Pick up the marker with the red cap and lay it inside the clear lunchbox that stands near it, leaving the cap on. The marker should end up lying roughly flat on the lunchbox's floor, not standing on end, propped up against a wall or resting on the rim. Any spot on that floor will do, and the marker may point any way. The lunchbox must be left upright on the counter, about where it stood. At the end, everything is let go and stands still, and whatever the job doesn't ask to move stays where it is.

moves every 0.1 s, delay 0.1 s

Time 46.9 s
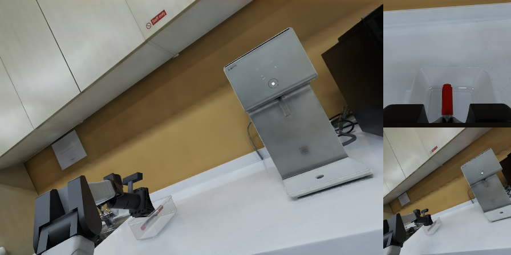C498 R430556446540556572587502450014

R502518498497501501490
R501514498
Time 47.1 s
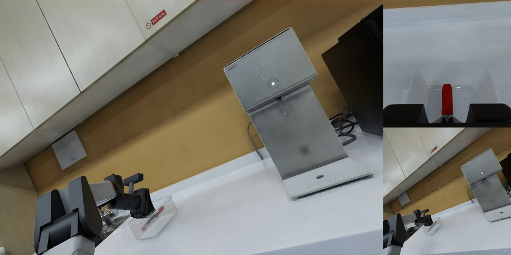C498 R431559446541558571587501450014

R500507500
hold
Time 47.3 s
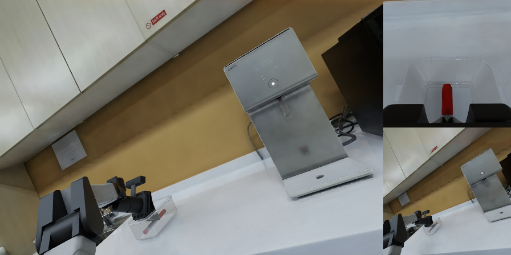C498 R431561445541559570586501449014

R499497501
R499497501
